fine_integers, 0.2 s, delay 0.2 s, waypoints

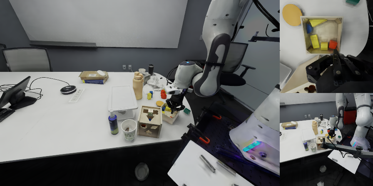R 360 -11 98, 0 0 -100, -99 -12 0, 1. Camera 162 524 598, 58 -59 -56, -69 -72 4
36048,-1068,9802,-23463,20821,23,75

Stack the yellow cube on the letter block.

35848,-1078,5401,-23591,20766,32,4
